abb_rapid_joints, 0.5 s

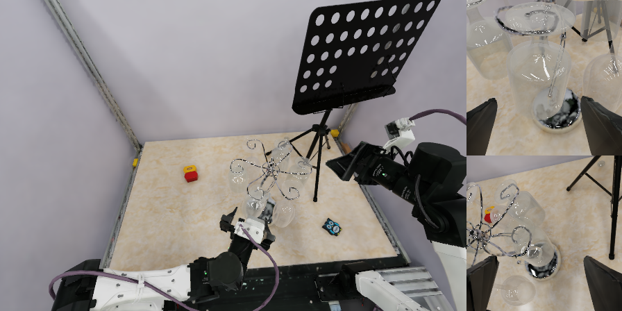R joints 4 51 82 -49 -14 21, 251 -245 402, 91 27 -32, 12 -90 -41, 86. L joints -85 65 35 33 -59 9, 175 14 274, 90 -43 4, -42 -90 -9, 86. Camera -60 75 845, 64 -3 -77, -7 -100 -2
T_ROB_R: MoveAbsJ [3.7,51.4,81.8,-49.1,-13.7,21.1], vmax, fine, tool0;
T_ROB_R: g_MoveTo 85.7;
T_ROB_L: MoveAbsJ [-84.8,65.2,35.4,33.5,-59.4,9.3], vmax, fine, tool0;
T_ROB_L: g_MoveTo 86.2;

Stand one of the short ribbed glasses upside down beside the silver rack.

T_ROB_L: MoveAbsJ [-79.0,70.3,37.3,30.7,-53.5,6.3], vmax, fine, tool0;
